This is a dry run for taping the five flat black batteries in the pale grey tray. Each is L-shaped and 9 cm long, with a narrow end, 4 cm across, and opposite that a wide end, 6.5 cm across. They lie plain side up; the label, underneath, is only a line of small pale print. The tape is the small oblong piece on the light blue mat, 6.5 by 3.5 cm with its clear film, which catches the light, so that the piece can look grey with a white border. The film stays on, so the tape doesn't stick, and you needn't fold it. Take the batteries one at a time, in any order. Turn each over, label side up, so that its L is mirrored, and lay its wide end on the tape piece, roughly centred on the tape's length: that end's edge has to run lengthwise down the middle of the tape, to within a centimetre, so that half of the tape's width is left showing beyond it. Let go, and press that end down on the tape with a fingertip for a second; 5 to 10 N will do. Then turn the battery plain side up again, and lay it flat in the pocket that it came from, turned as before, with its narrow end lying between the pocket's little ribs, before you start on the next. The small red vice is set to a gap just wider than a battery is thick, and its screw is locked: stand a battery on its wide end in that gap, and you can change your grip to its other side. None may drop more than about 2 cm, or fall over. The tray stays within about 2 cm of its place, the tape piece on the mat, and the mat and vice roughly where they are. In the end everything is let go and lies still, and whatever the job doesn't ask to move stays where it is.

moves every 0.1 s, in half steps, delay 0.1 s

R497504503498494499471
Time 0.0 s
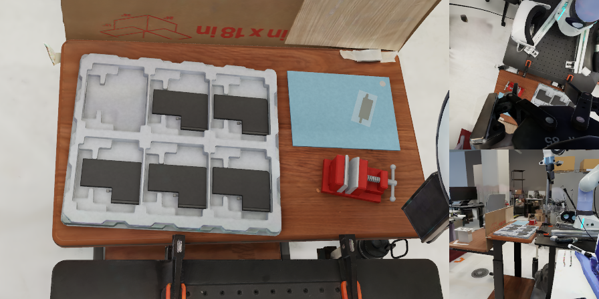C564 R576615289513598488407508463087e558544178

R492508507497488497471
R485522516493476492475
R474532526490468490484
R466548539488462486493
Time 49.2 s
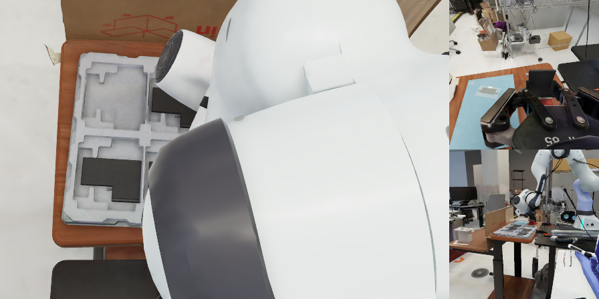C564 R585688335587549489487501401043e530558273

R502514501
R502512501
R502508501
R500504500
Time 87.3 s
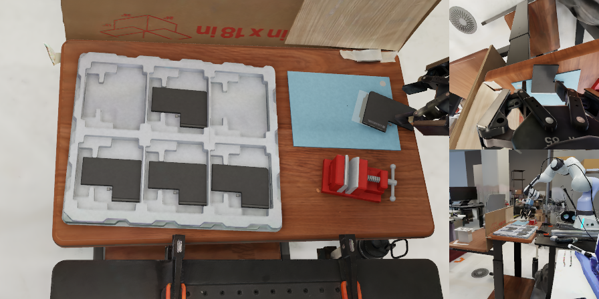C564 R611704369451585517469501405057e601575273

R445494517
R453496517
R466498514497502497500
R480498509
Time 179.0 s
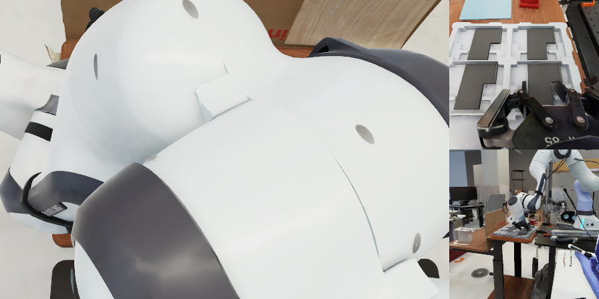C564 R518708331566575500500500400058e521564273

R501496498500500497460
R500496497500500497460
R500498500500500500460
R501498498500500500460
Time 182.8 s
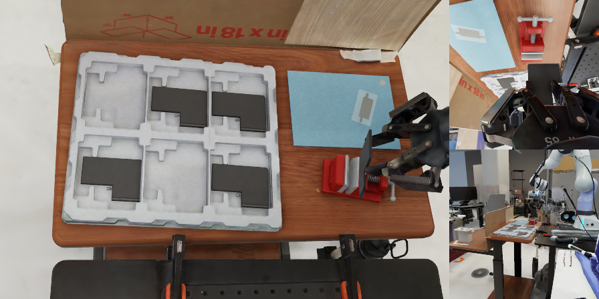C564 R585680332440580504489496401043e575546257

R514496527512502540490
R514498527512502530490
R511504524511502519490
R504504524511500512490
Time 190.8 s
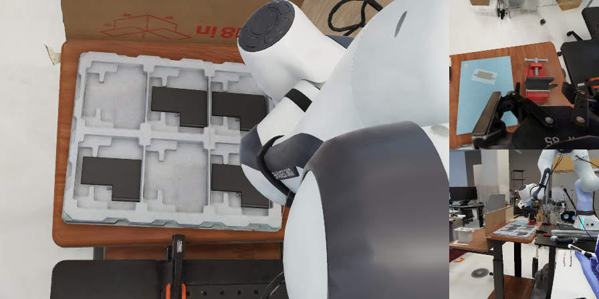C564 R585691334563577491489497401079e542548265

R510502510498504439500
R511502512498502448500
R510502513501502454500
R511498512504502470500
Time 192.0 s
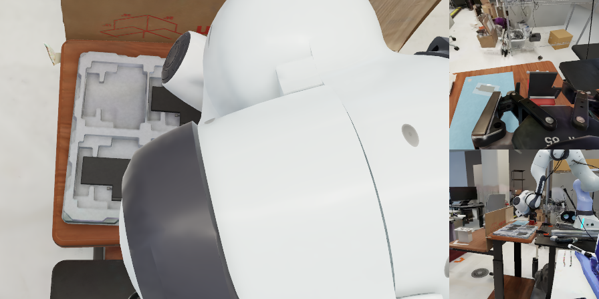C564 R587691336586550489488499401079e527560273

hold
hold
hold
hold
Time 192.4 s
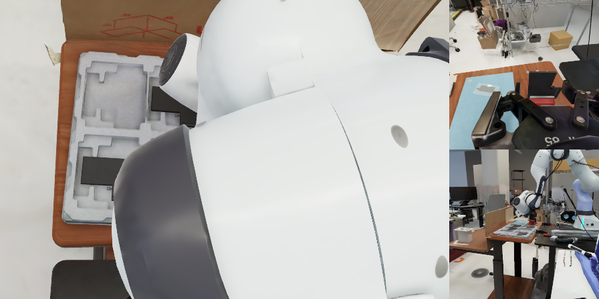C564 R586691336586549489488500401079e526560273

hold
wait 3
R500500497499500502460
R500500497499500502460
R500500497499500502460
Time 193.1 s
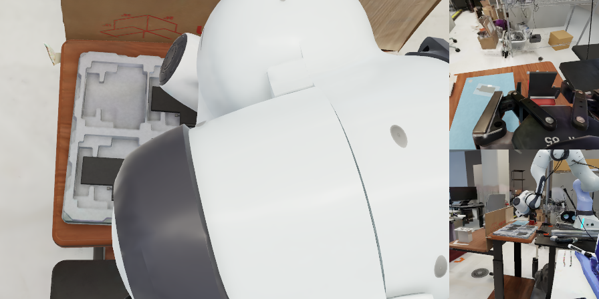C564 R587691336586549489488500401066e526561273

R500500497499500502460
R500500497499500502460
R500500497499500502460
R500500497499500502460
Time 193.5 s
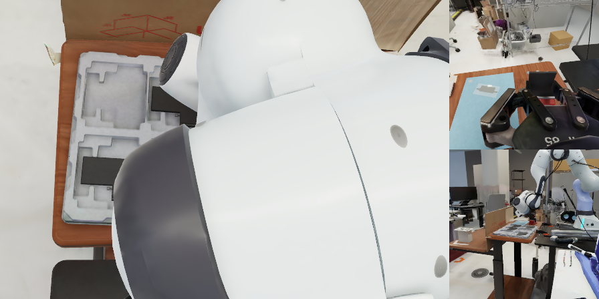C564 R587691336586549489488500401044e526560273

R500500497499500502460
R500494497499500502460
R500490497
R500474497
R500460497
R500444497
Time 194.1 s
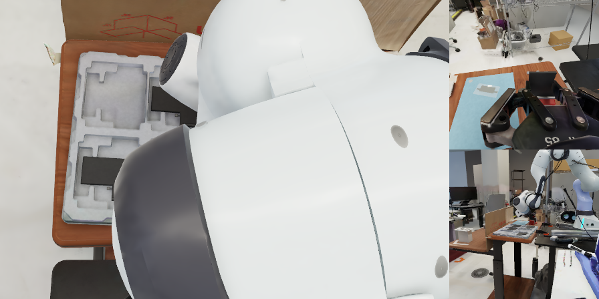C564 R587690336586549489487500401044e526560273

R498432496
R499438494501500506490
R501446493501500511490
R505464497504502527490
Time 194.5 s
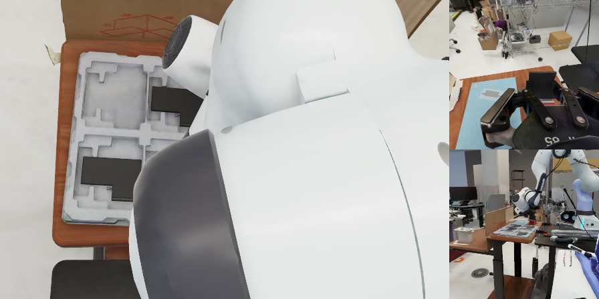C564 R587684337586550489487500401044e529556270

R512476502506502541490
R518490512510504554490
R525496520512504561490
R532496528514504562490
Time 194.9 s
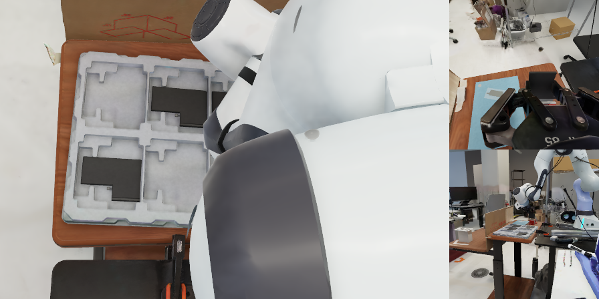C564 R590681340574566489485501401044e538550266

R532496533514504562490
R530498539514504562490
R529498544515504561490
R527500550515502561490
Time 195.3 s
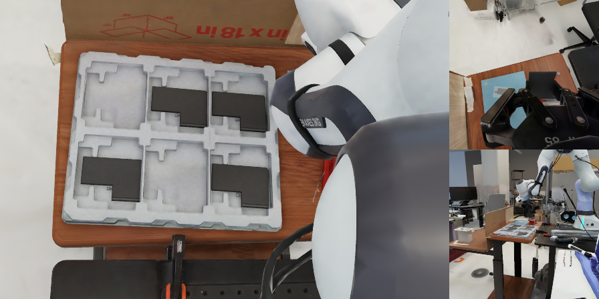C564 R596681344554584491480502402044e548547264

R528500558516502559490
R528506564518500558490
R531512566517500555490
R535528569517500555490
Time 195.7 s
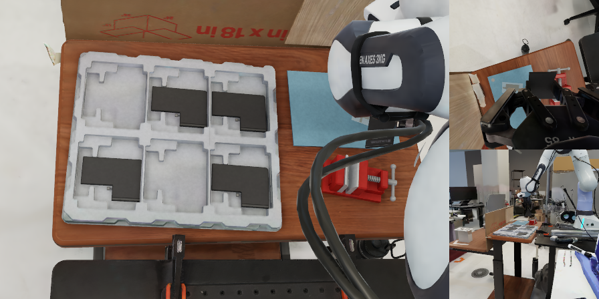C564 R601682350525597495476502403044e557547264

R536544573516502554490
R538562574516502554490
R535576572515502555490
R529584567513502557490
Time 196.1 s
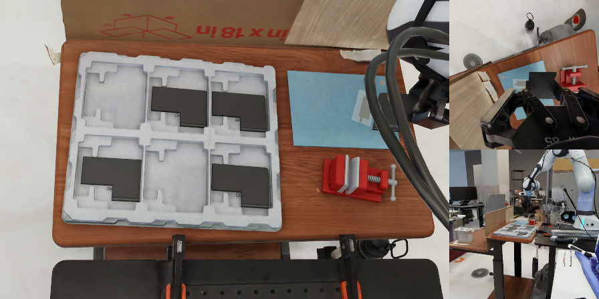C564 R608686357498600504473503404044e568551268

R522582562513502557490
R513562551510500542490
R505552545512502543490
R495544542512502546490
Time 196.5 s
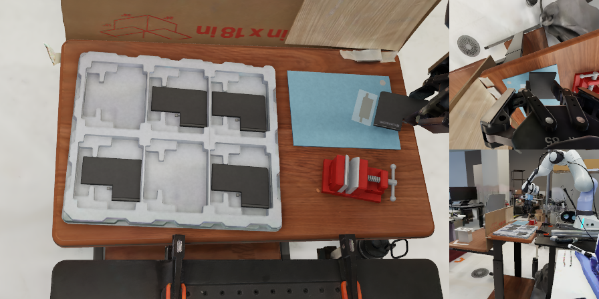C564 R613696361474596509470501404044e581561274

R491530537511500537490
R496530530509500533490
R496530525510500529490
R490524522508500522490
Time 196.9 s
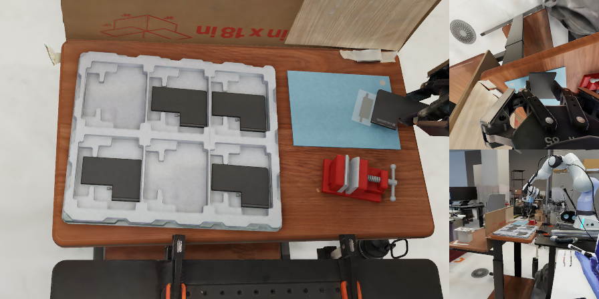C564 R613701364457589513469499405044e589568276

R491524521506500515490
R491522518504500511490
R488516518504500508490
R489518517505500507490
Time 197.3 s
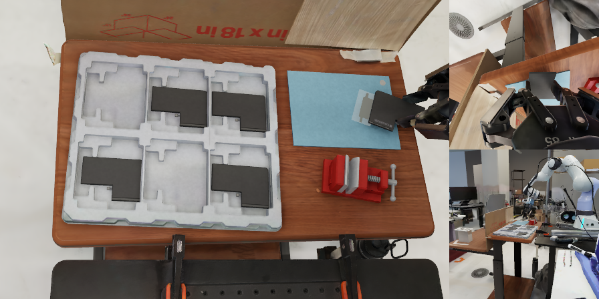C564 R613704365453587514469499405044e592572277

R492518514503500505490
R493518512503500505490
R496516512503500505490
R494514513503500505490
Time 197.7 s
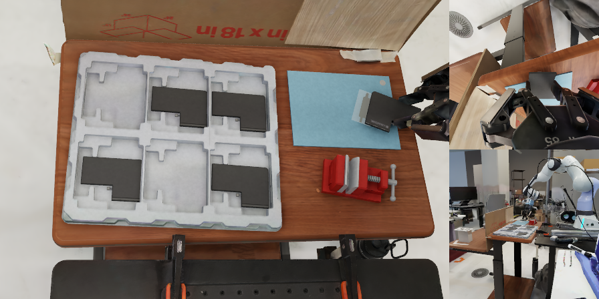C564 R612706365453587514469498405044e593573278

R496510515505500504490
R494508513505500504490
R494506513505500504490
R496506512
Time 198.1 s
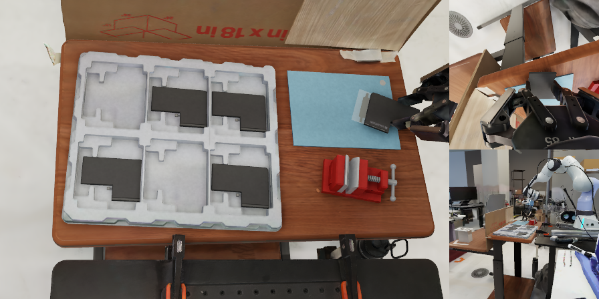C564 R612707365452587514469498405044e593574278

R497506510
R499506507
R499504504
hold
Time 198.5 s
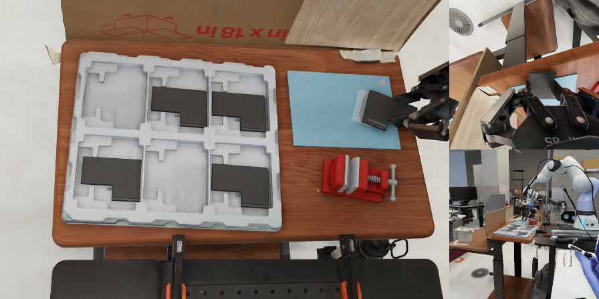C564 R611708366451586516469500405044e594575278

hold
hold
hold
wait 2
R500498497500500500514
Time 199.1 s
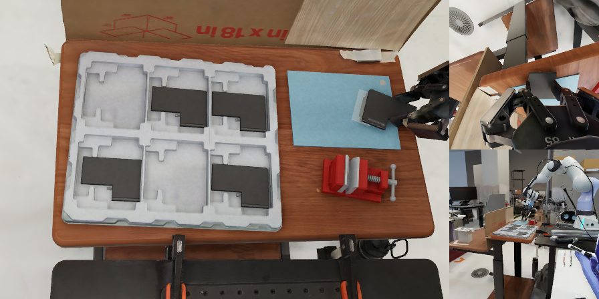C564 R611708367451586516469500405044e594575278

R500498497500500500514
R500492497500500500514
R500486497500500500507
R500474497
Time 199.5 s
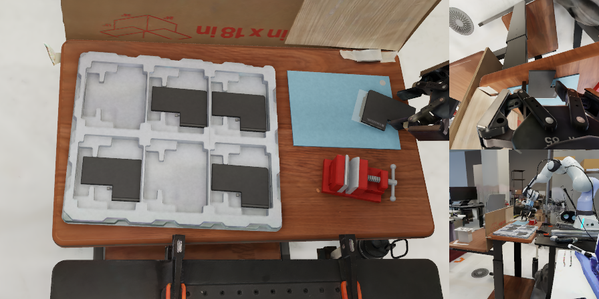C564 R612708367451586516469500405058e594575278

R500460497
R488464503
R477470507
R460484514496500499500
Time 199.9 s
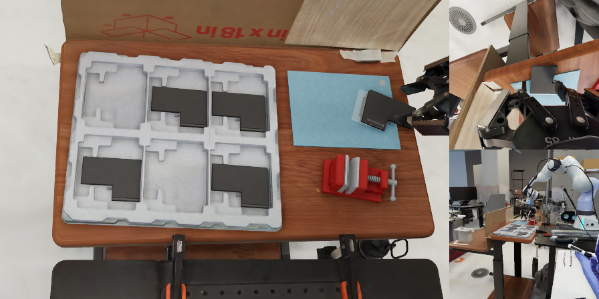C564 R612704368451586517469502405057e593574278

R451496517493502499500
R451502517493502499500
R458504517493504497500
R469504516495504496500
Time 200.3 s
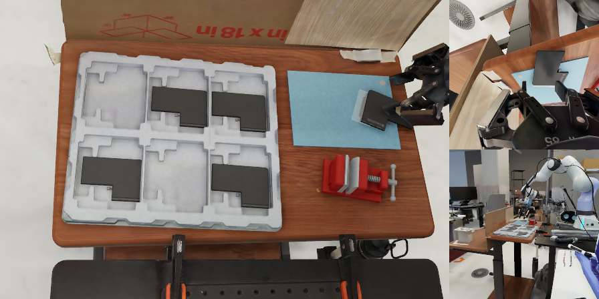C564 R604703372450585516471501404057e591574279

R483506512495506496500
R488508511495506496500
R491510511497506495500
R490512512497506495500
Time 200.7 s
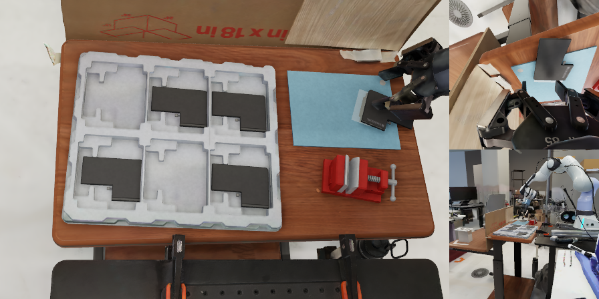C564 R601703373450585515471500404057e590574280

R487514516497506495500
R489514514497506495500
R493514512497506495500
R498514509497506495500
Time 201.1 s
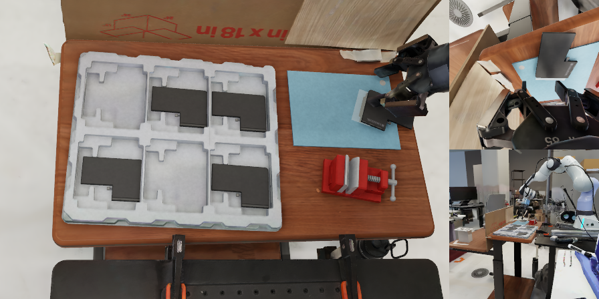C564 R600703374450585515471500404057e589574280

R501514506495506496500
R503514505495506496500
R503514505495506496500
R503512505498504496500
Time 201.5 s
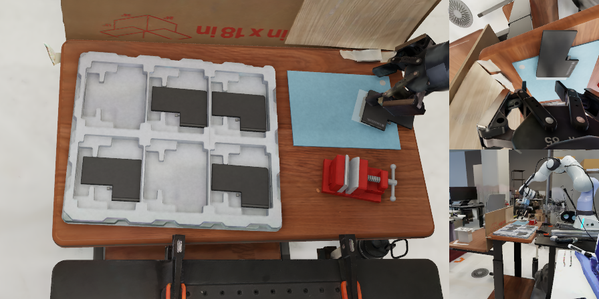C564 R599703375451586515470500405057e589574281

R502508504
R503504500
hold
R504500498
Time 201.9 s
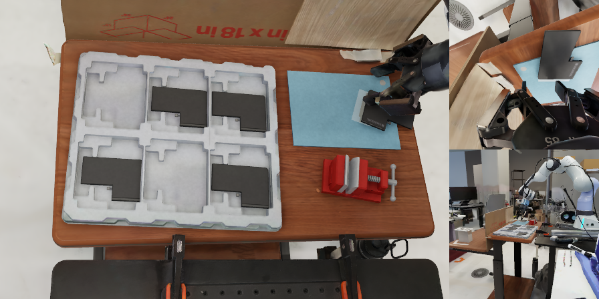C564 R599705376452586516468500405057e588574281

R505500497
R504500495
R503500497
hold
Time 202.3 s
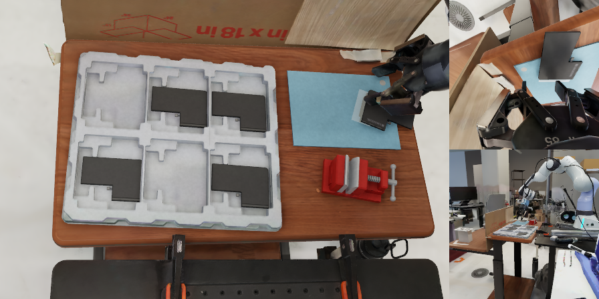C564 R600705376452586516468500405057e588574281

hold
hold
R503504497
R504508495
R503512497
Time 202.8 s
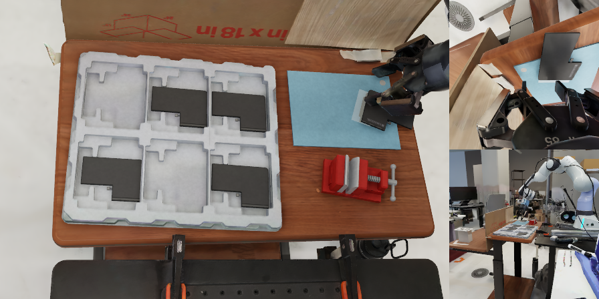C564 R600705375452587515469500405057e588575281

R503518497
R501520496
R501522496
R501522496
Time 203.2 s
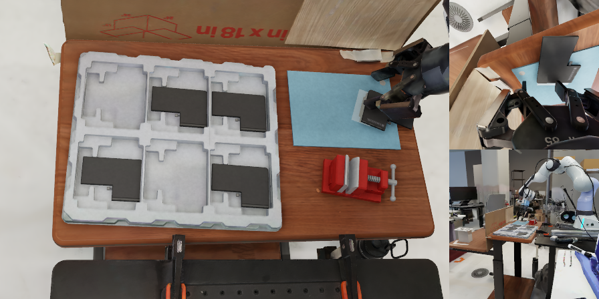C564 R600707375452587515468499405057e589575282

R502522494
R502528491
R502528491
R502528491
R502528491
R502528491
R502526491
R502526491
R502526491
R502526491
R502526491
R502526491
R502526491
R502526491
R502526491
R502526491
R502526491
R502526491
R501494496
R500460500
R505460497
R508462493
R525468479500498503500
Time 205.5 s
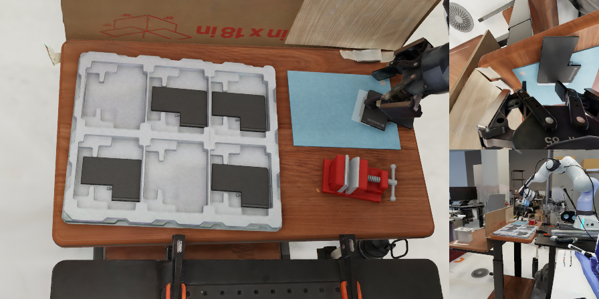C564 R600706375453587515468499405057e589575281

R538476466
R548480456501496506500
R546482455501496508500
R539482457502494510500
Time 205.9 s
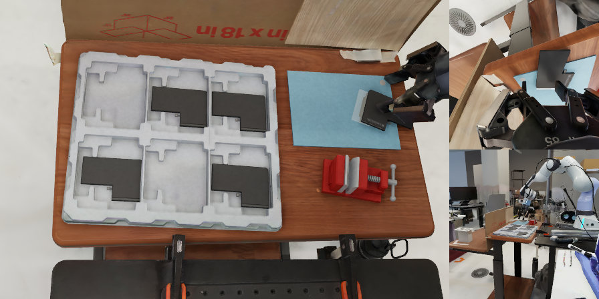C564 R608706372454587516467500405057e591575280

R526484464501494508500
R517484473501494508500
R504490483502494507500
R496496489502494507500
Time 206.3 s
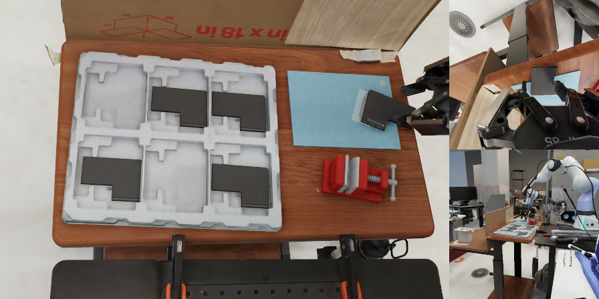C564 R613706368452586516467499405057e593575278

R492502491501494506500
R489504494501494506500
R493506497501494506500
R494502498503494505500
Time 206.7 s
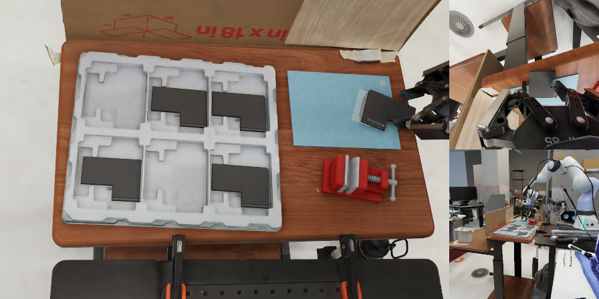C564 R612708367452586515468499405057e594575278

R496500502503496505500
R497494503503496505500
R497494503503496505500
R497494503503496505500
R496494502503496505500
R496494502503496505500
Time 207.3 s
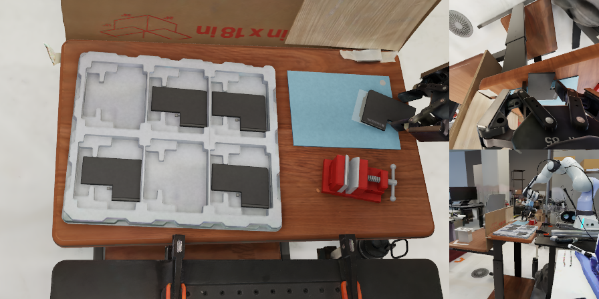C564 R612709366451586515468498405057e594576279

R496496502
R496496502
R496496502
R497496503
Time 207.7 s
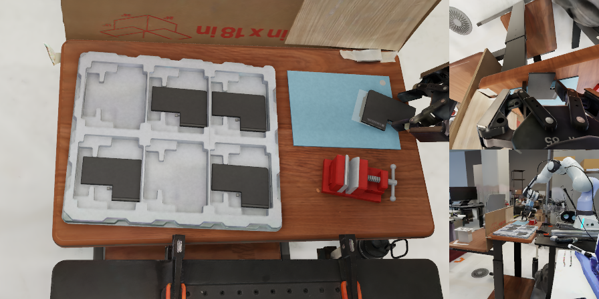C564 R612708366450585515470499405057e595577279

R497496503
R497496503
R496496502
R497496500
R497496500
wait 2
R500496500500502500460
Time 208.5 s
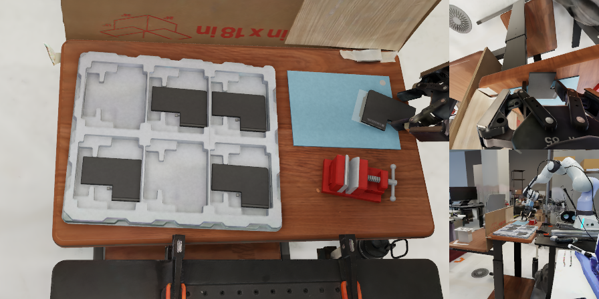C564 R612708367449585515470499404057e595577278

R500494500500502500460
R500496500500502500460
R500498497498500499460
R500498497498500499460
